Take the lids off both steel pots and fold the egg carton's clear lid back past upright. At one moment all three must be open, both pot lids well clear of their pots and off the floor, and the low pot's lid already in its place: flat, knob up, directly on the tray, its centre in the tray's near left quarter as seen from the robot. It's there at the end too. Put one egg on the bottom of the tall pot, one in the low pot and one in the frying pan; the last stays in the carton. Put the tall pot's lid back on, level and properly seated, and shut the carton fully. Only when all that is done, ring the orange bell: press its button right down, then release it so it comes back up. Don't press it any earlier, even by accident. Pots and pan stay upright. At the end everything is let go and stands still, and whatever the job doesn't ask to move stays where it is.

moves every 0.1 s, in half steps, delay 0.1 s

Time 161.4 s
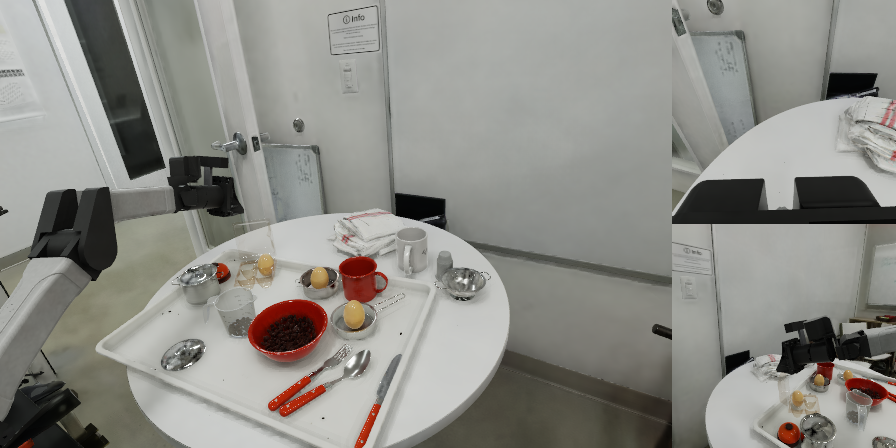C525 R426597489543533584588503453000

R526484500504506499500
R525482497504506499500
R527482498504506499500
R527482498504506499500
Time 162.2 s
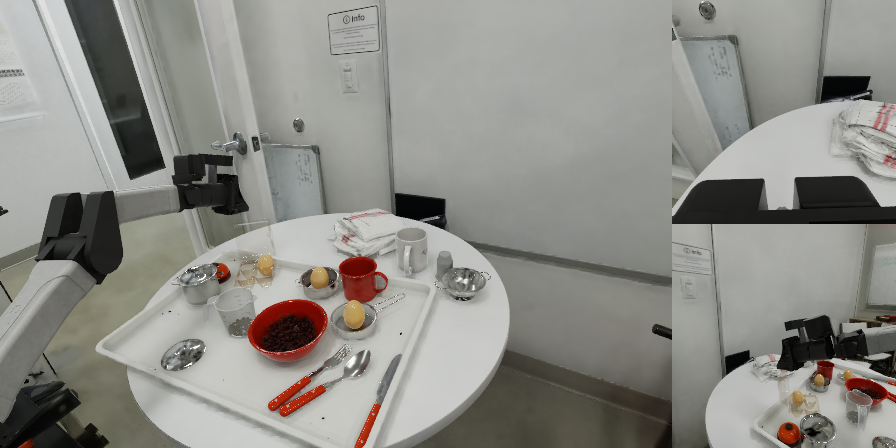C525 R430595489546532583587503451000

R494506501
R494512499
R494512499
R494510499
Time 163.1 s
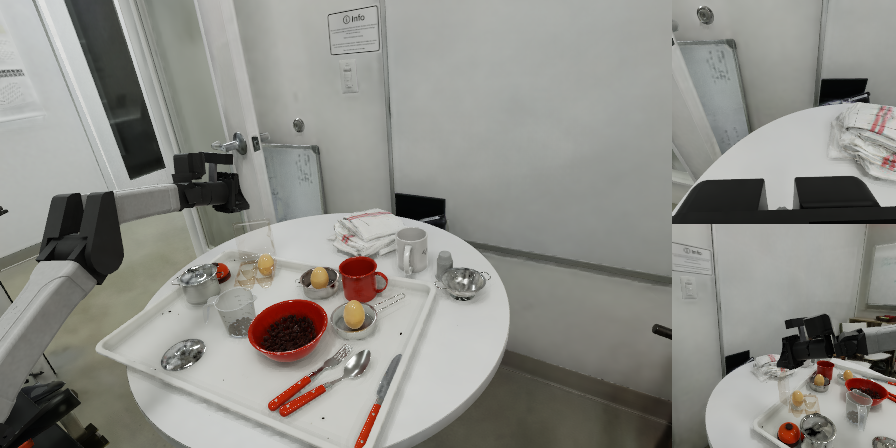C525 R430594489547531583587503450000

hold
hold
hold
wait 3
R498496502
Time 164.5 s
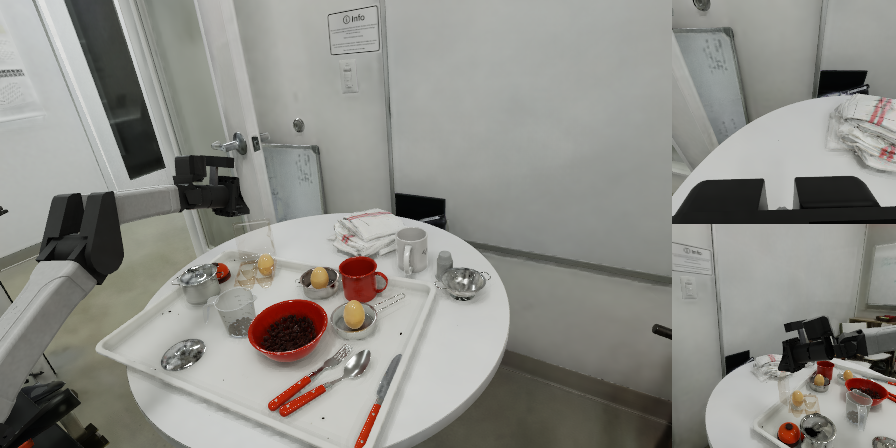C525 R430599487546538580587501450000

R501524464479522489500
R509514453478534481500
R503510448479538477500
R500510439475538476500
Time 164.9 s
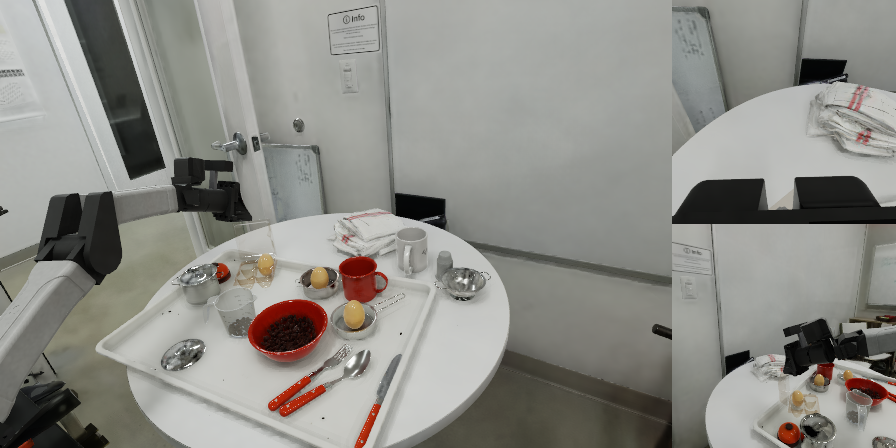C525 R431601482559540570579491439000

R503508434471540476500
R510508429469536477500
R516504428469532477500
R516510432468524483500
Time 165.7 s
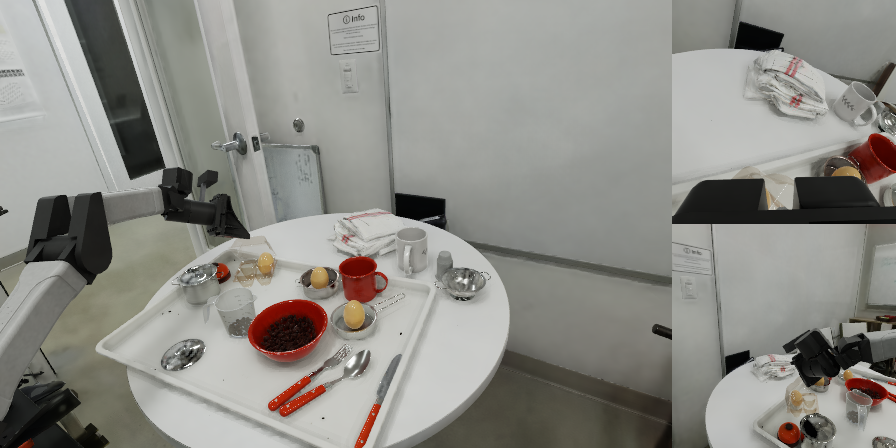C525 R434607464579546540559459431000

R499462492507514481500
R496456526524506489500
R493458550533498497500
R493468566535484511500
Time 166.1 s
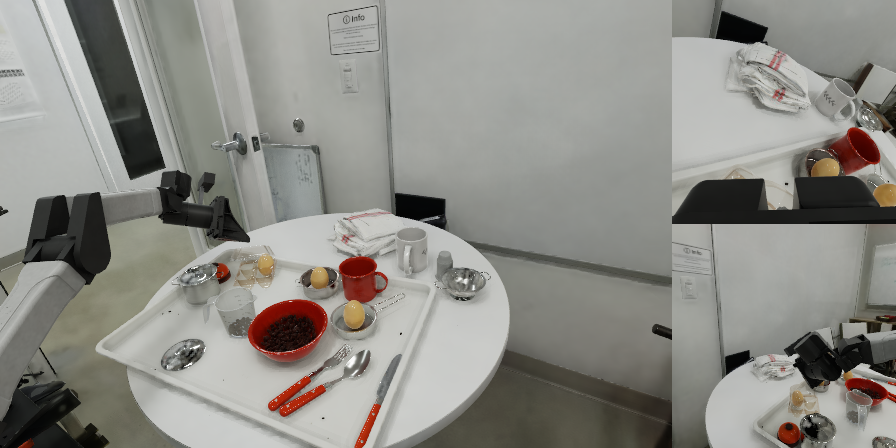C525 R434606462583541537553456428000

R490480573533474521500
R487498565522468527500
R488512553514466532500
R497518520498476526500
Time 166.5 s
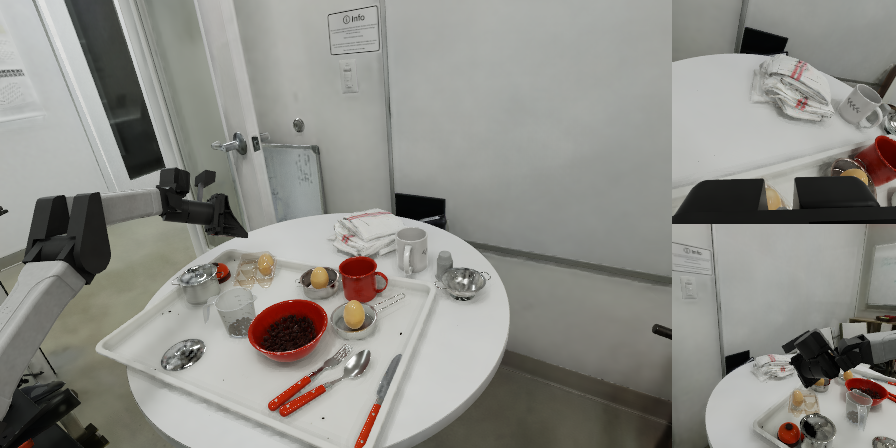C525 R431607469574546549565467432000

R501522492487486518500
R500526472478492515500
R495530461472492514500
R495534463473488520500
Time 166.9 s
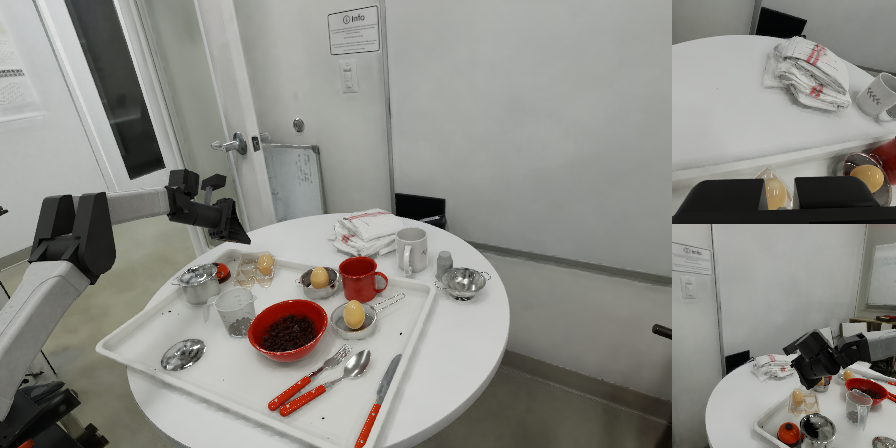C525 R432612466569556547570466437000

R499538464476486527500
R502534472482488528500
R503530478486490526500
R498528488491492519500
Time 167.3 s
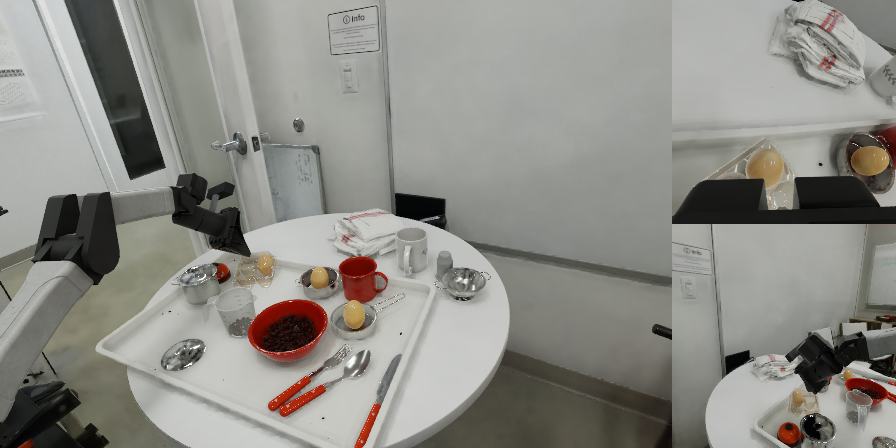C525 R433618460561568542576466444000

R492528497494492513500
R489518505499494510500
R491512505499494508500
R491508505499494506500
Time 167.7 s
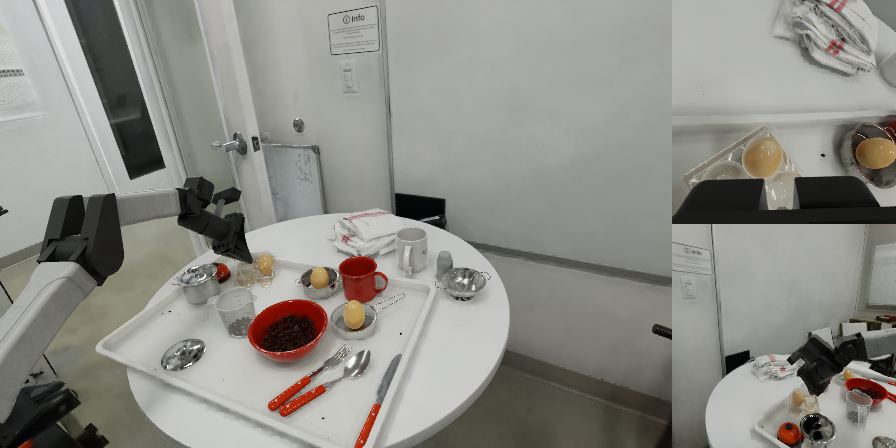C525 R433621459558570541577468445000

R491508505499494506500
R493484509503494507500
R494462513507494505500
R496426518514496504500
R497392524520496501500
R498372526524496501500
R500352530528496500500
R502356531529496498500
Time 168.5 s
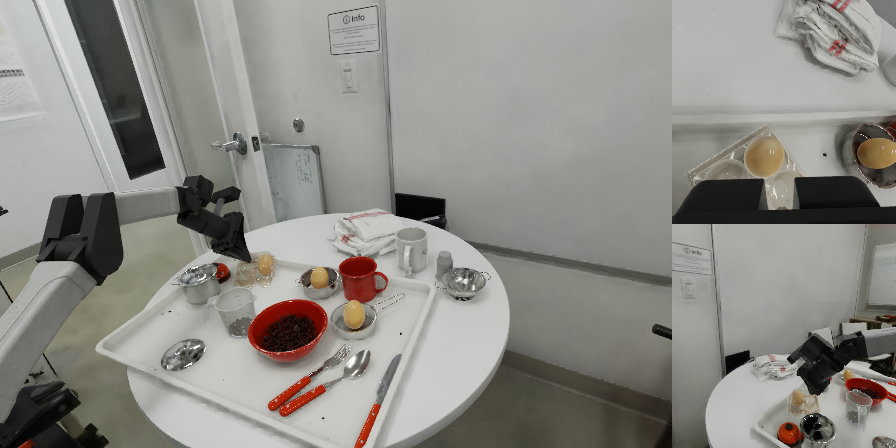C525 R432618459556571542579469446000

R502370529527498498500
R503390525522498499500
R503408521520498499500
R501416518518498499500
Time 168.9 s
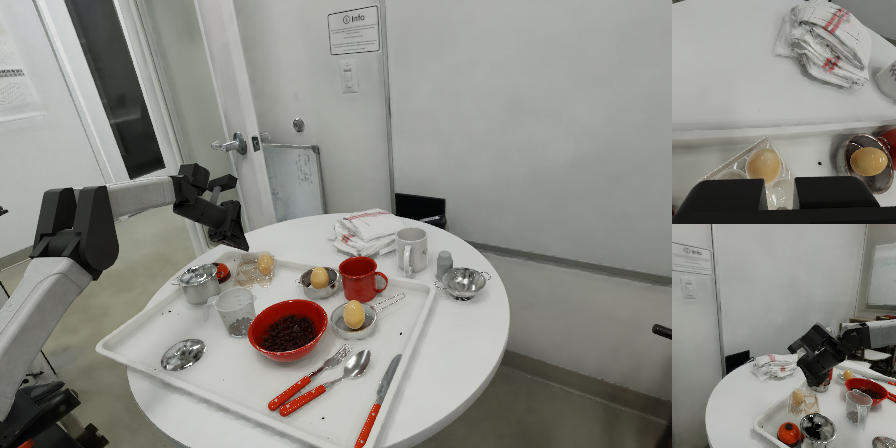C525 R432612461557569545579471445000

R502420516516498498500
R502424514516498498500
R502438512512498498500
R503464508508500499500
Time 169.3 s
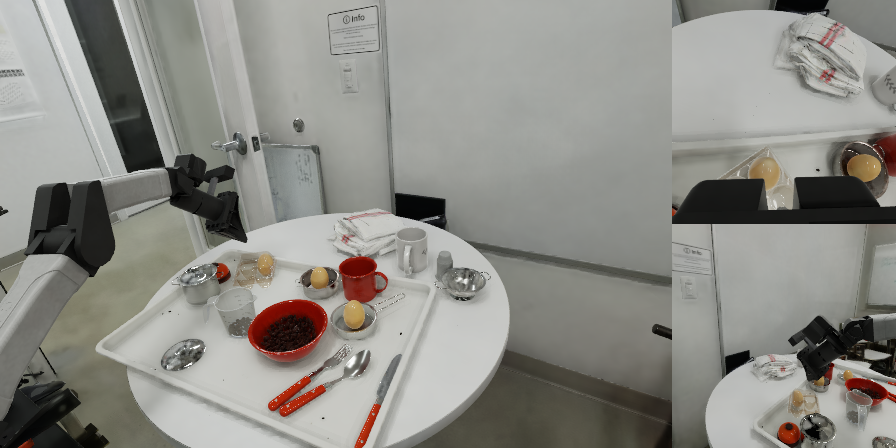C525 R432603462556566550579475444000

R503494505
R502514500
R502518500
R504516501
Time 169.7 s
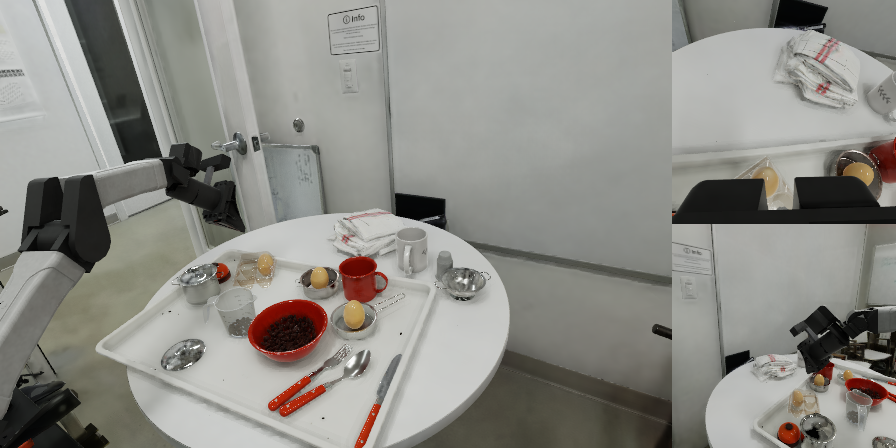C525 R432600463557565551579476443000

R502516500
R502516500
R500520498
R500522498
R500522498
R500520498
R500518498
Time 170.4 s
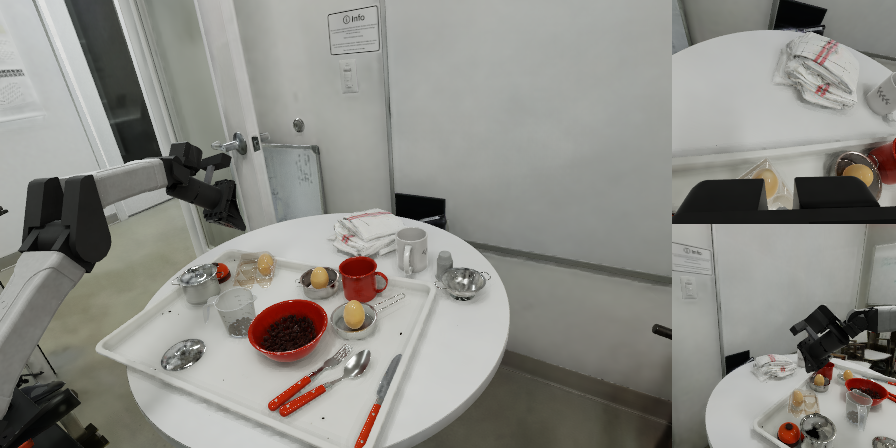C525 R432600463557564551579476443000

R500512498
R500504498
hold
hold
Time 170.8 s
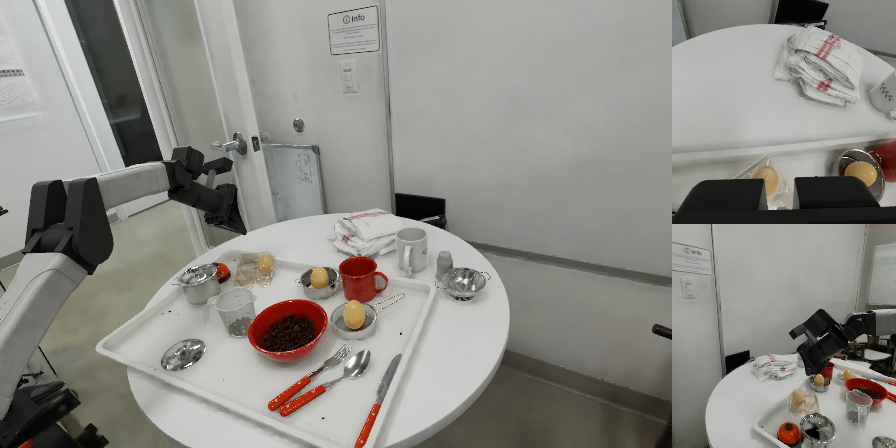C525 R432602463557565551579475444000

hold
R481502503499492504500
R463506507499486506500
R442514512500474512500
R425518516500466514500
R410502524505460519500
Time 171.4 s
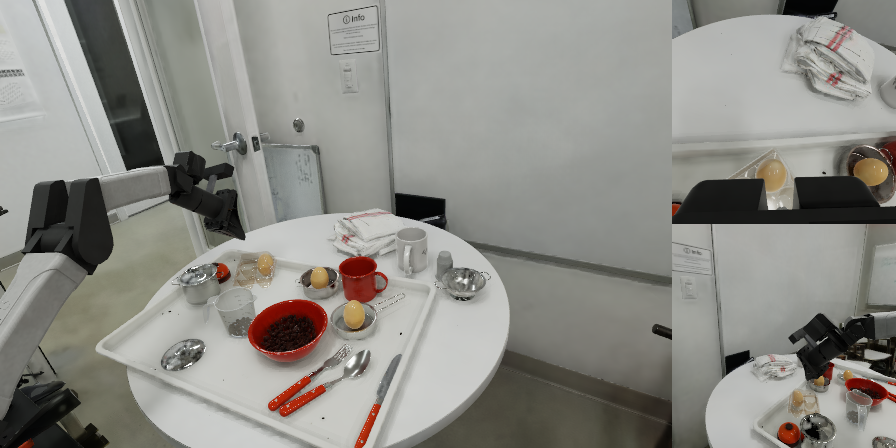C525 R429611461550571550583477450000

R398470538513456520500
R394450550522454519500
R400442549522456519500
R421440541520464513500
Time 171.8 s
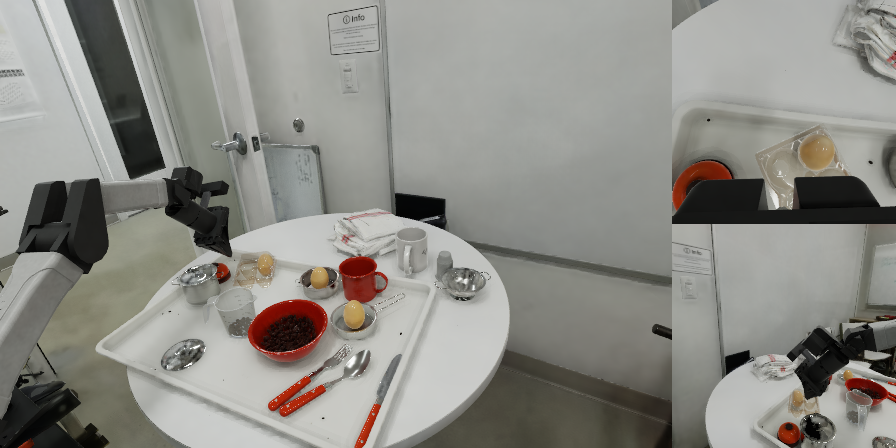C525 R416616464531577556593487466000

R432444535518468513500
R441448528517472510500
R446452525515476508500
R449454521513478506500
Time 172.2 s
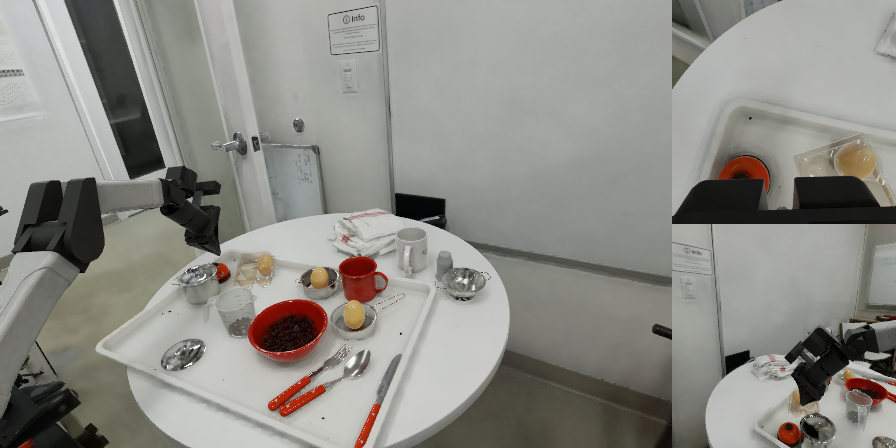C525 R409617466519577561597494476000

R453452520514480504500
R457454518514482504500
R461456517512484504500
R463456517512484504500
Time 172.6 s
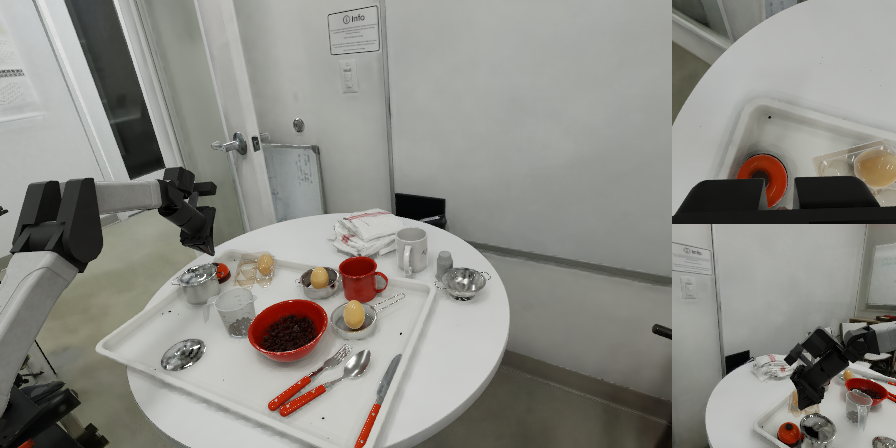C525 R405617467513577563598498482000

R463456517512484504500
R465458517512486504500
R471458518512488502500
R475456517512490500500
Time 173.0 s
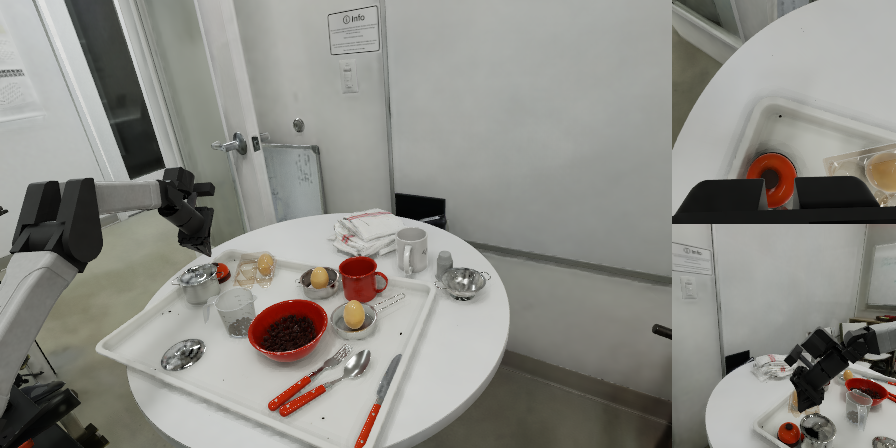C525 R403617468509577563599500486000

R478456515510492499500
R480456515510492497500
R482456516510494497500
R484458516510494497500
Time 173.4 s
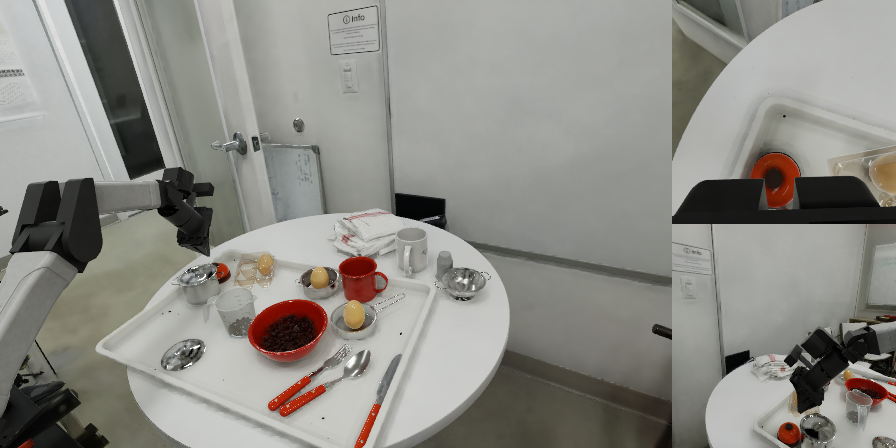C525 R402617468507577564599501488000

R488458514510496499500
R496460512510498499500
R505466511508500499500
R507480505
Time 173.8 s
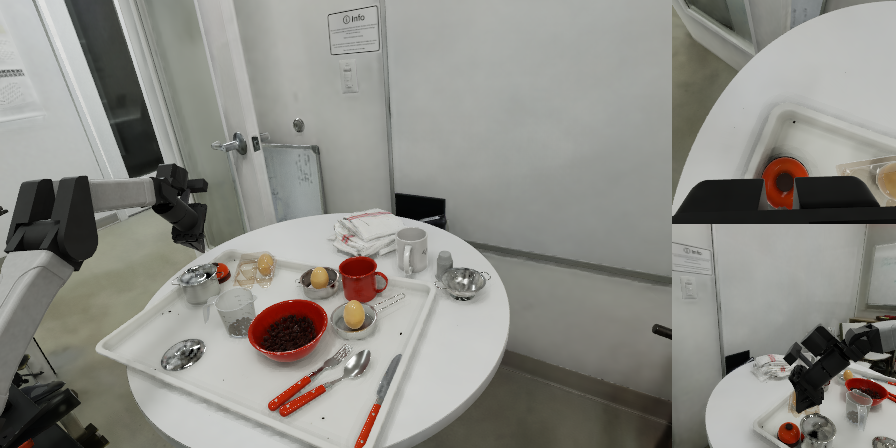C525 R399612470506574567600501491000

R506502499
R505516495
R503518492
R501518494
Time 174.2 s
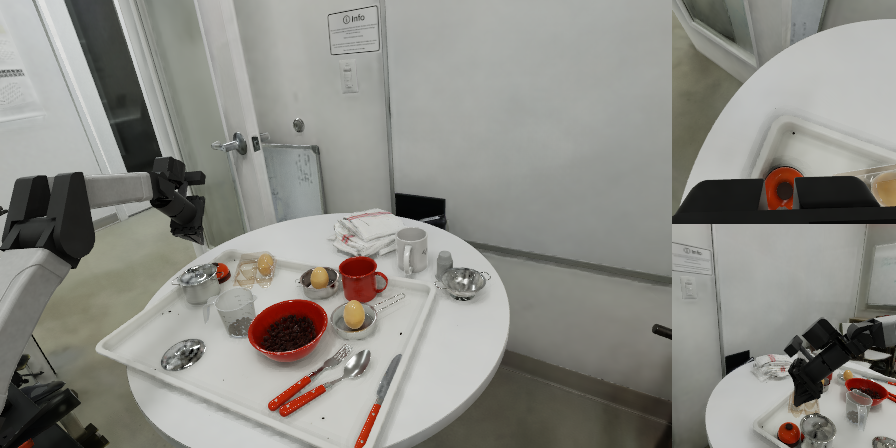C525 R399610471506572569600501491000

R501518494
R501518494
R501518494
R499516494
R499516494
R501516494
R501516494
R501516494
R499516494
R499514494
R501514494
R506526515502502500500
R511536534506502499500
R509532536506502499500
R509530536508502499500
R510518532508502499500
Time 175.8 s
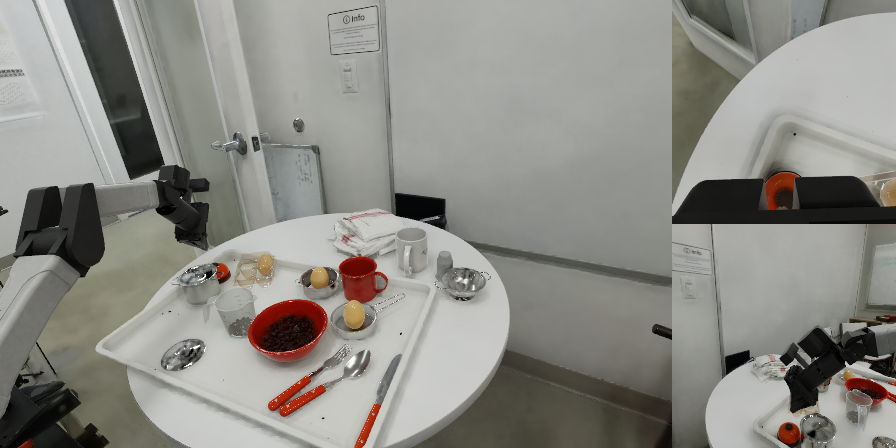C525 R400617473506573568600501491000

R509508534510502499500
R510504530510502499500
R508508515
R507510509502502500500
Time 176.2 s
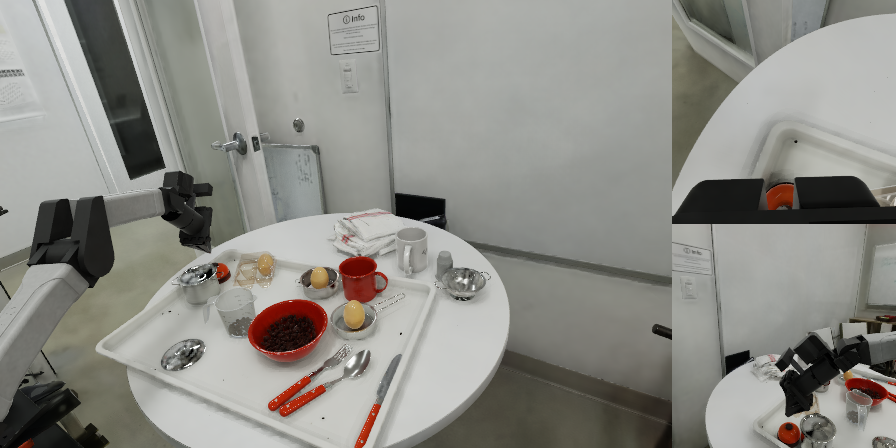C525 R400620476506571570600501491000

R507512507
R507516507
R508518503500502500500
R508518503
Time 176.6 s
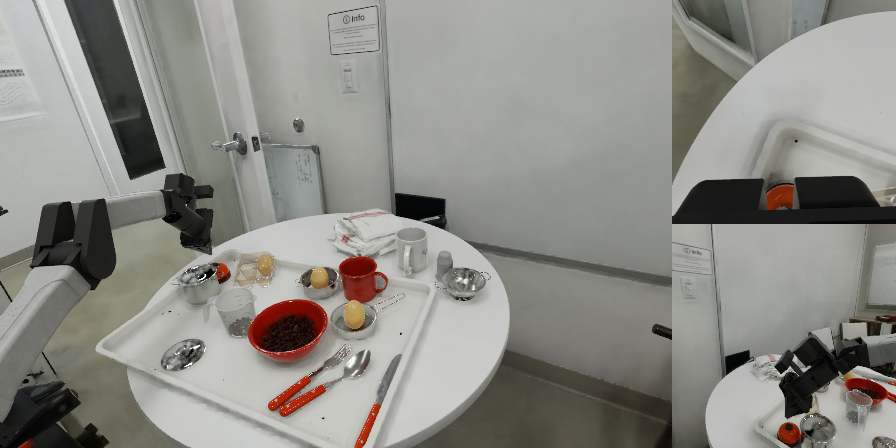C525 R400621477506571570600501491000

R508518503
R508510503
R507502505
R507502505
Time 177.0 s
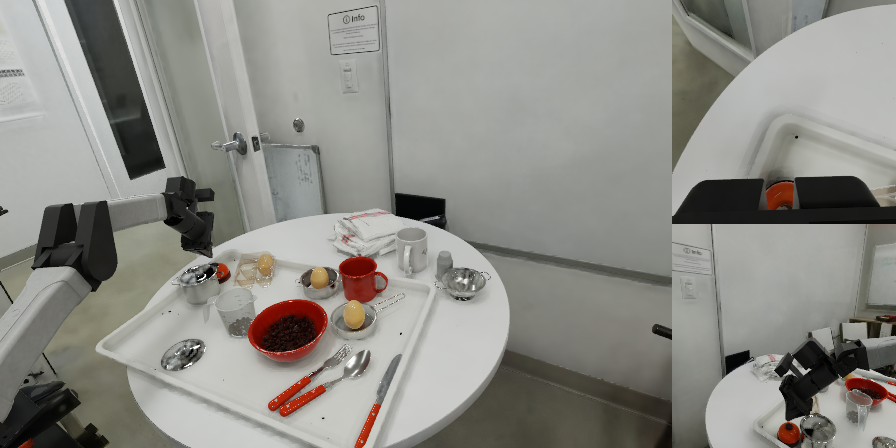C525 R400623476506572569600501491000

R507502505
R507502505
R507502505
R507498507
R507494507
R505494507
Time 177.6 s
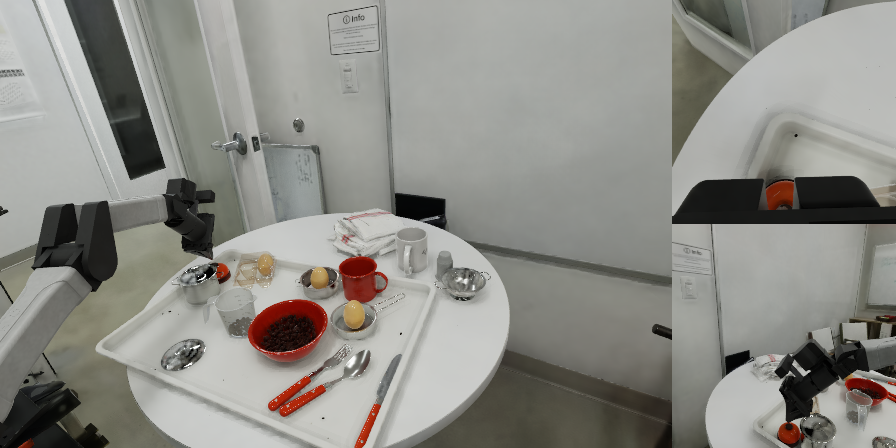C525 R401624476506572569600501490000

R501494506
hold
hold
hold
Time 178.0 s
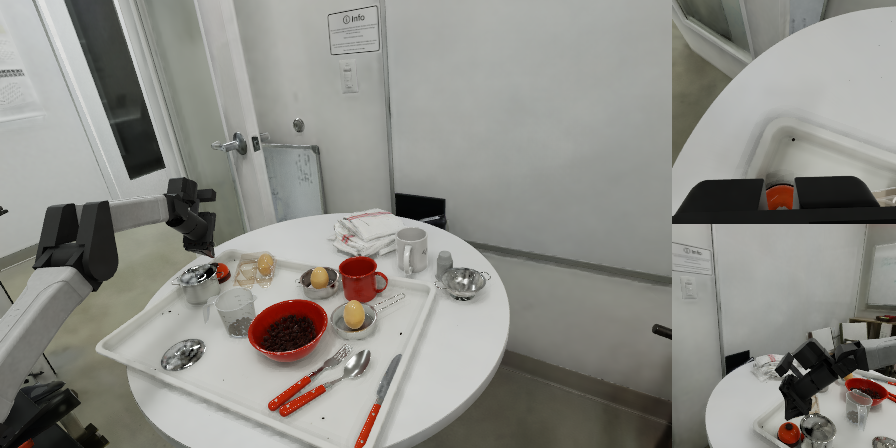C525 R401624477506571570600501490000

hold
R496510497498500502500
R497518495496500501500
R497520495
R497526493494500501500
R497522493
R497518495
R497516493496500501500
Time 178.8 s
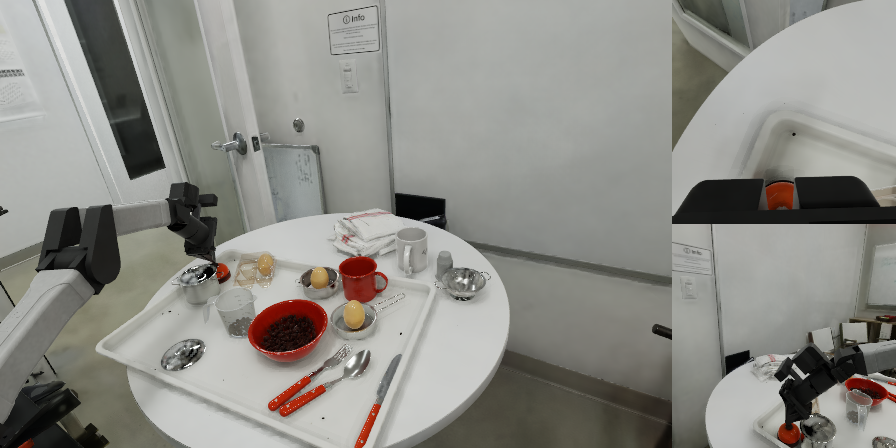C525 R401627476506572569600501490000

R497520493494500501500
R497526492494500501500
R497524490494500501500
R496520487492500501500
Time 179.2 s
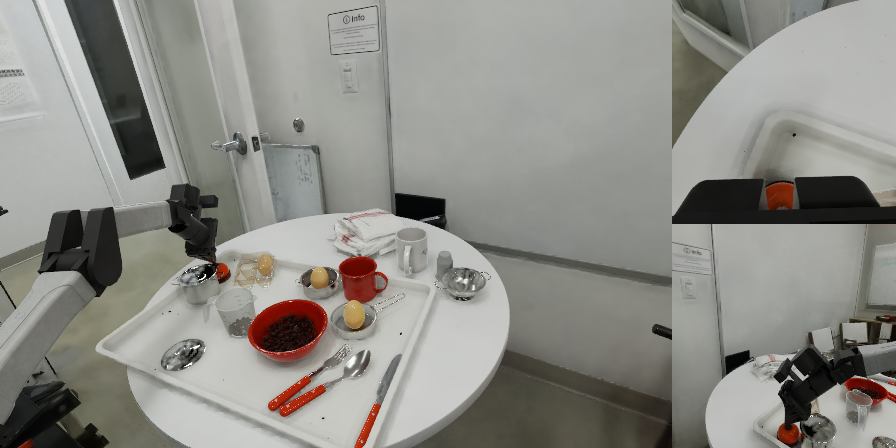C525 R401628477506572569600501490000

R496520487492500501500
R498518488492500501500
R496518487492500501500
R496518485492500501500
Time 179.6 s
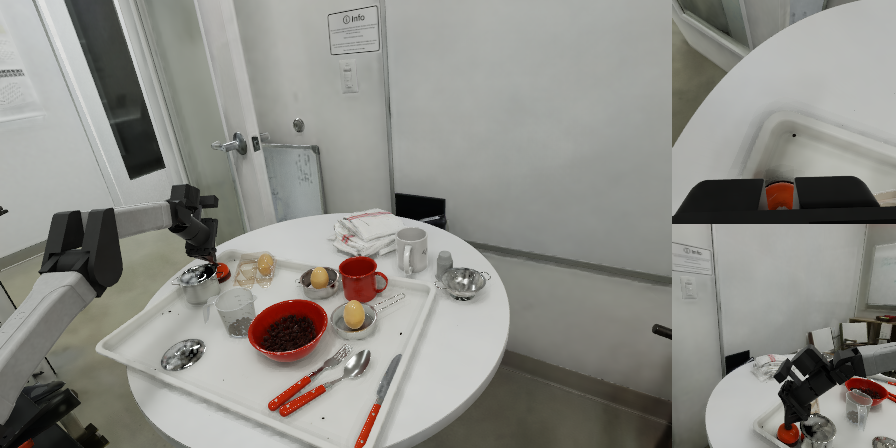C525 R401628477506572569600501490000

R496518485492500501500
R496518485492500501500
R496518485492500501500
R496518485492500501500
R498516486492500501500
R498516486494500501500
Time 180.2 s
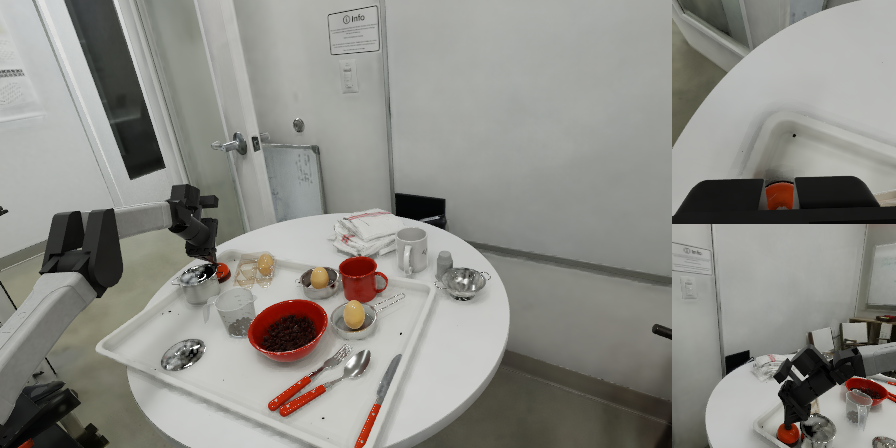C525 R401628477506572569600501490000

R498516488494500501500
R498516488494500501500
R497516490
R499516490
R499516490
R499514490
R497514490
R499514490
R500490498500500500500
R501464506506500501500
R502426514514500500500
R503388523520500499500
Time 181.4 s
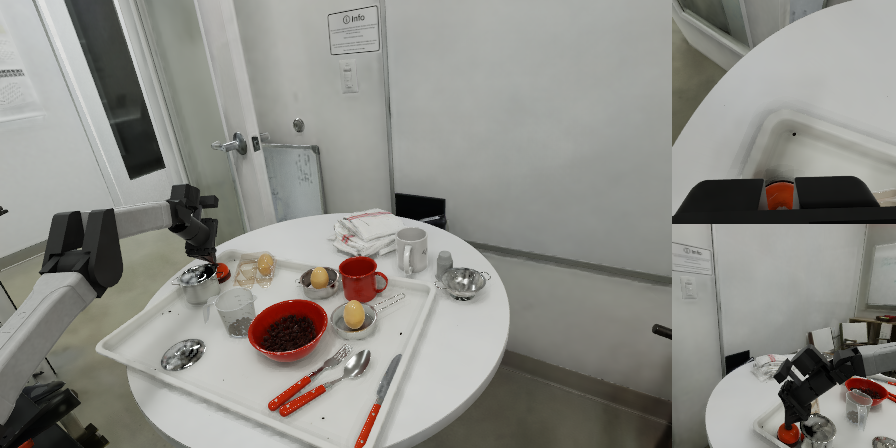C525 R401628477506573568599501490000

R502346529529500496500
R503348535531500496500
R504350541533500497500
R507352551537500497500
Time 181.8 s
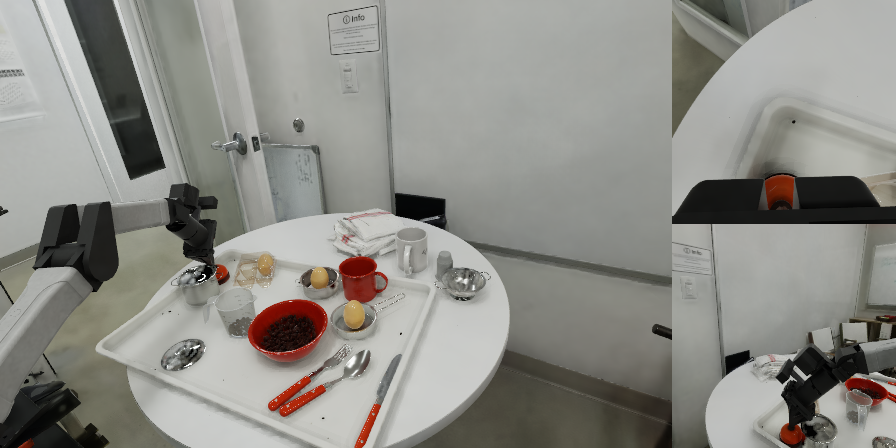C525 R401628473506576565599501490000

R504354555539500495500
R504354555539500495500
R506354555539500495500
R506356557539500495500
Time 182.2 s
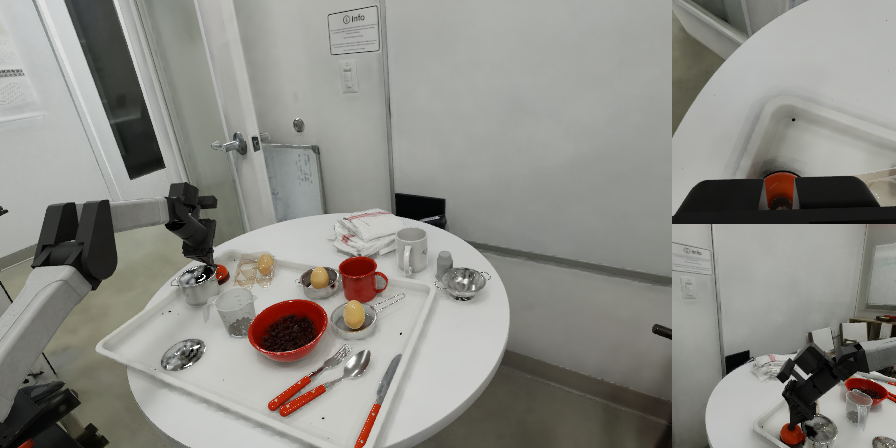C525 R401626473506576565599501490000

R506328557543500496500
R505352553539500495500
R505346547539500495500
R504346543539500495500
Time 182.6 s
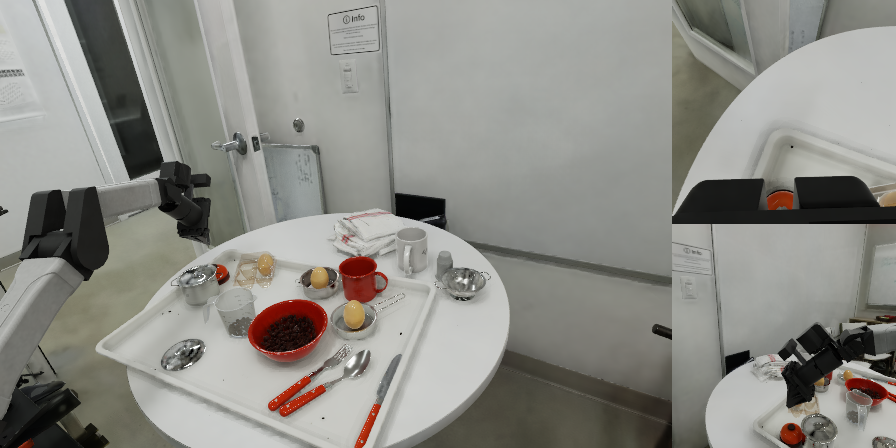C525 R401610477507568573599501490000

R503346523531498496515
R501340506527498498515
R499358482514500498540
R495388463502500500531
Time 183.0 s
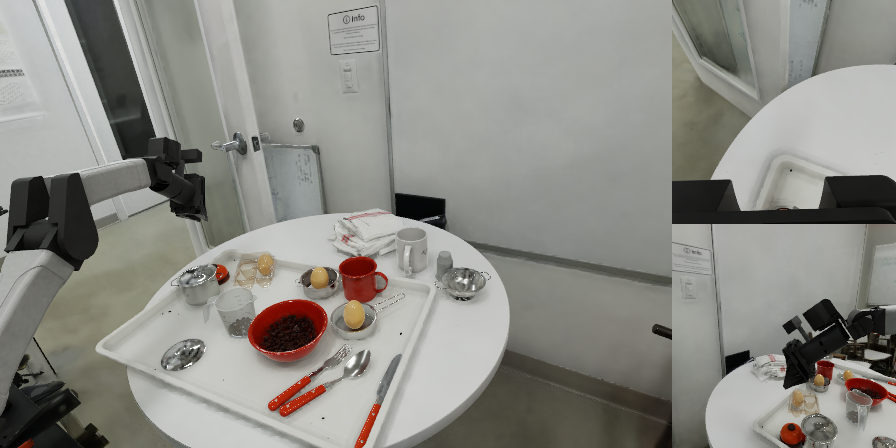C525 R401590478507560580599501490027

R494428455492500501522
R496470455486500502500
R496492459484500502524
R497494463486500500525
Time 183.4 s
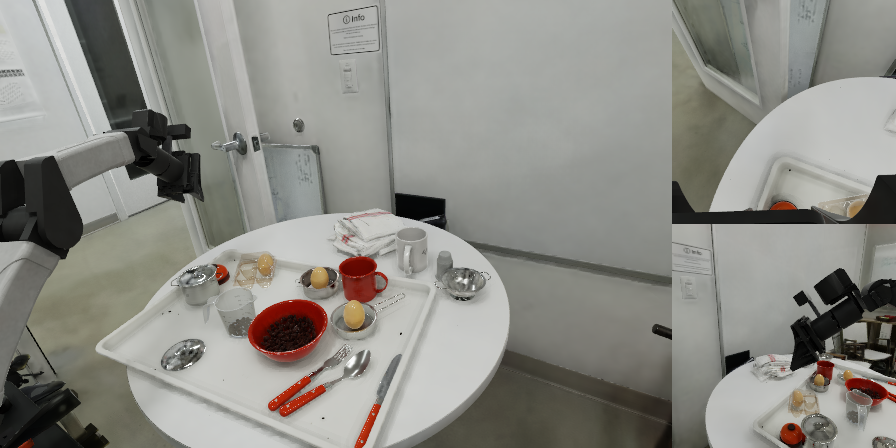C525 R401581472507563577599501490060

R496482471492500501514
R497470477496500499500
R499468480498500500500
R499470482498500500500
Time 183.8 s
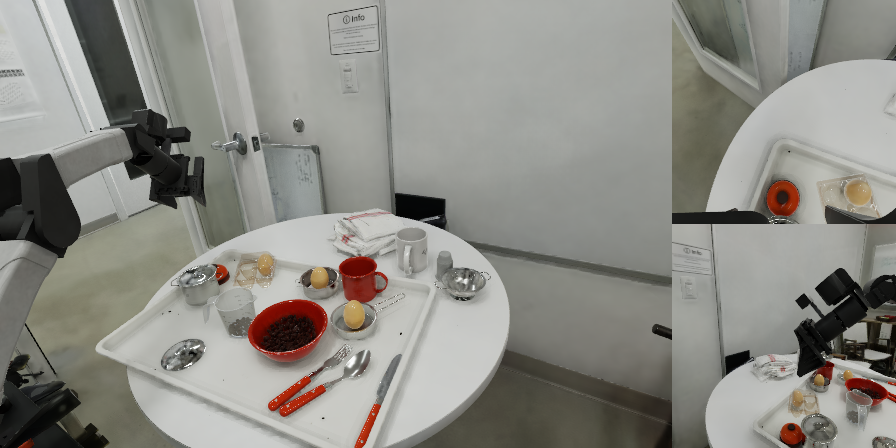C525 R400581468507567574599501490074

R499474482498500500500
R498474486
R499476492
R501478496
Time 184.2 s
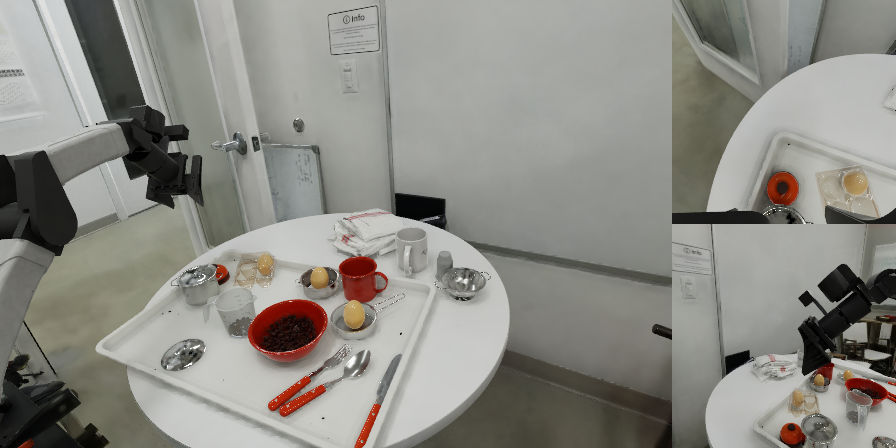C525 R400579465507569572599501490074

R500486498
R500492498
R500494498
R500492500
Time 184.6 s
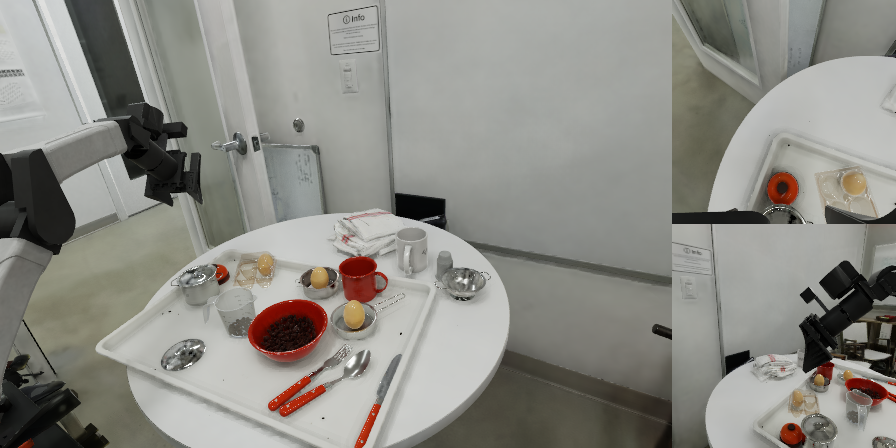C525 R400579465507569572599501490074

R500490502
R500490502
R502492502
R502494502
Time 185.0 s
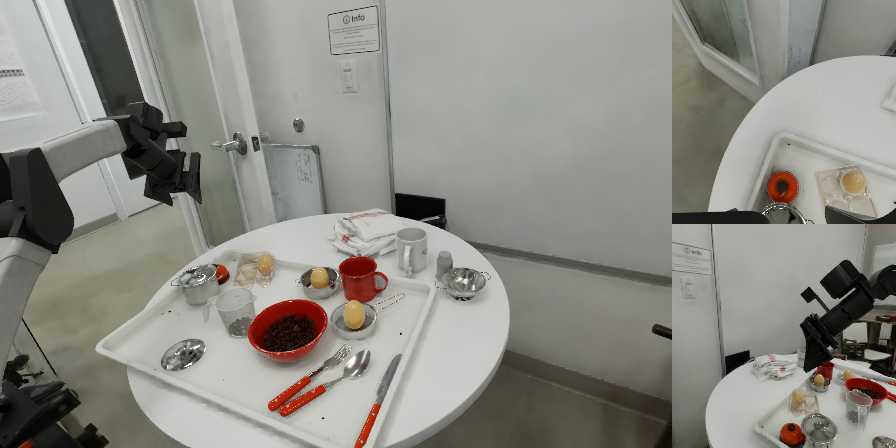C525 R400578465507569572599501490074

hold
R499502504
R499502504
R499502504
R501502504
R501502504
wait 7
